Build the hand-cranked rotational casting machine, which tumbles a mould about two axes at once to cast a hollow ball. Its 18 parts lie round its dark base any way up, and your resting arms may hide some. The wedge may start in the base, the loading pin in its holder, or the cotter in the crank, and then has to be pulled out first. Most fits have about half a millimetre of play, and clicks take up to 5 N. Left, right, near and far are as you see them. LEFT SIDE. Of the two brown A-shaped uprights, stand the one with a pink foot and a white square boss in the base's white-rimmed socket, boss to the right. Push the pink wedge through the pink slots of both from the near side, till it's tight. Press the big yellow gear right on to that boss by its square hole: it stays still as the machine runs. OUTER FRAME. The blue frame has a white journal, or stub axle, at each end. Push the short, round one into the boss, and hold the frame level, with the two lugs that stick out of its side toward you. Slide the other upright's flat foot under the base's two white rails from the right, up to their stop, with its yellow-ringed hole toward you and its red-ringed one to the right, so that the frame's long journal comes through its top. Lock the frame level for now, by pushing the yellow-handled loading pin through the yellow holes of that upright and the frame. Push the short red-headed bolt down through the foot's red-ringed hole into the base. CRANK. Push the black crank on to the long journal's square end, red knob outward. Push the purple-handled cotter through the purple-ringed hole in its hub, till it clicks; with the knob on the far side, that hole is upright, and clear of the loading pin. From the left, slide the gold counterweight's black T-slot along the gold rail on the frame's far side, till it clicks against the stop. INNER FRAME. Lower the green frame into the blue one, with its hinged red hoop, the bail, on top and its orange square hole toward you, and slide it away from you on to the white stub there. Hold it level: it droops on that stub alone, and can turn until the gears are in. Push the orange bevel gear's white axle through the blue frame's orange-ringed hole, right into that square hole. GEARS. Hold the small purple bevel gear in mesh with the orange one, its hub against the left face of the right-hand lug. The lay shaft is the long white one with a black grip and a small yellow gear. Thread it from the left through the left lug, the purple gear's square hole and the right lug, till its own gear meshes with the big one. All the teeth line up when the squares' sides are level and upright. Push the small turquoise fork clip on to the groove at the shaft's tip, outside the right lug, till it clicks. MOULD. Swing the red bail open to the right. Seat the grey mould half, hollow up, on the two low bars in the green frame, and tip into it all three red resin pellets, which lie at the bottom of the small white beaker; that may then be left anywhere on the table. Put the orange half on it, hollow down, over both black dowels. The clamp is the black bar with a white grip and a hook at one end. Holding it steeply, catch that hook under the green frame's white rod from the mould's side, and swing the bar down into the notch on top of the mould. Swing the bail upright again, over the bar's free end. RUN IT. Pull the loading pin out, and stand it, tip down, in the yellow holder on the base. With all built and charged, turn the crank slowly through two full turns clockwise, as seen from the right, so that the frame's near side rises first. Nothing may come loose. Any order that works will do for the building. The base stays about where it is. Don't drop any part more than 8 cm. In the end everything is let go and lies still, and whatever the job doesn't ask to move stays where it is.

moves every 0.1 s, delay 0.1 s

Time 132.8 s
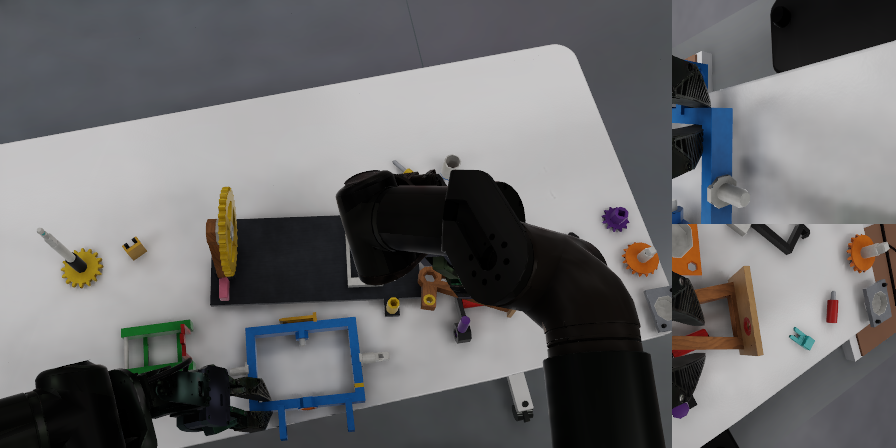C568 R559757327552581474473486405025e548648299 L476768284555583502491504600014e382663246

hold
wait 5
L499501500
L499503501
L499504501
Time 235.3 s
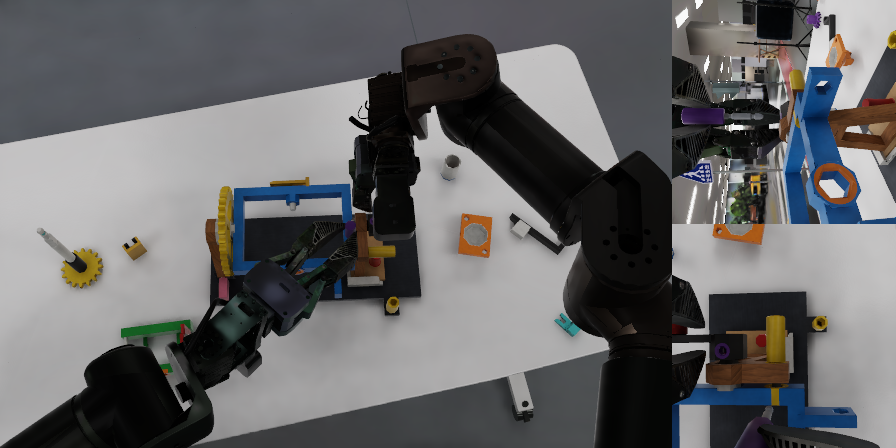C568 R517737353500600498400500497020e565653298 L507713336566526571427500568014e396694237

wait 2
R500494500
R500488500
R500484502
R500482503
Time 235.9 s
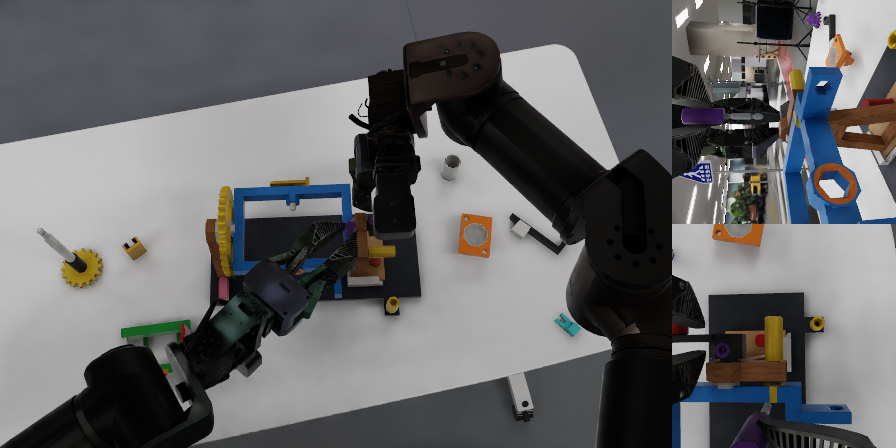C568 R517735352500600497400500497020e566652298 L507713336566526571427500568014e396694237

R500478502
R500474502
R500478503
R500484503
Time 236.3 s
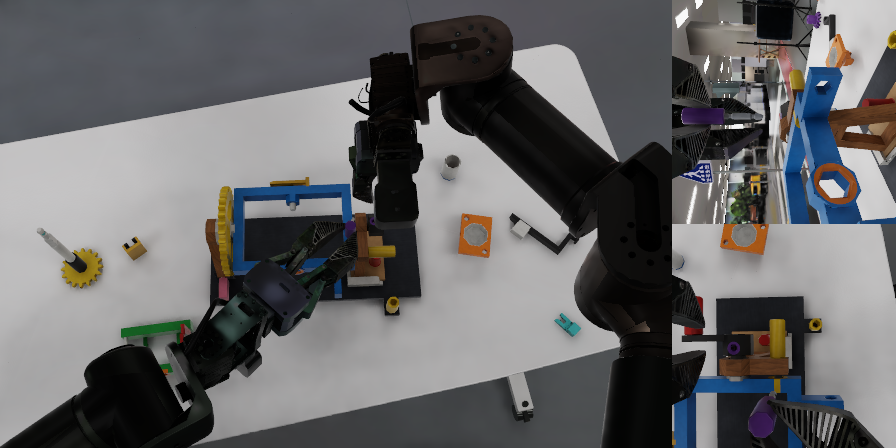C568 R517727353500600497400500497020e567649298 L507713336566526571427500568014e396694237

R501492501
R501496501
R501498501
hold
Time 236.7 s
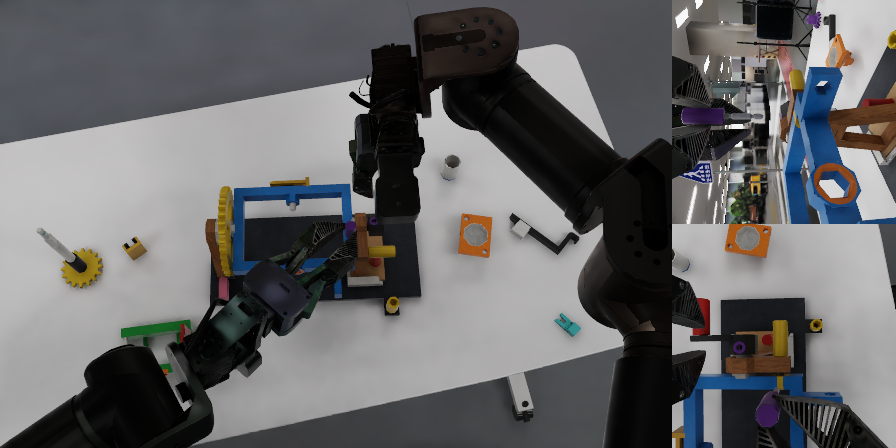C568 R517724353500600497400500497020e568648298 L507713336566526571427500568014e396694237

hold
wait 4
R508500501500500502500 L504502505499499500490
R516500501500500503500 L508503510
R526501501499500505500 L512504516497499500490
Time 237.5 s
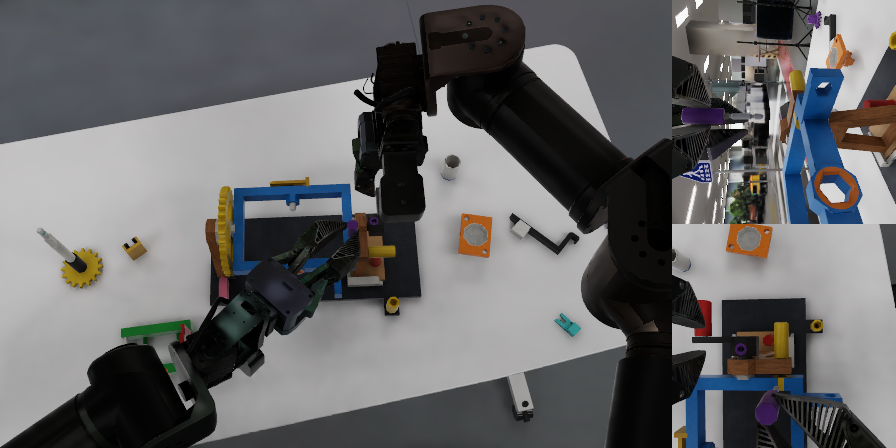C568 R519723353499600498400499497020e569648298 L508713337565526571426501568014e397694238

R527502499499500506500 L512504518496500500490
R522503500499501504500 L509501514
R517502499499500503500 L505502512498499501490
R514502499499500503500 L506505510
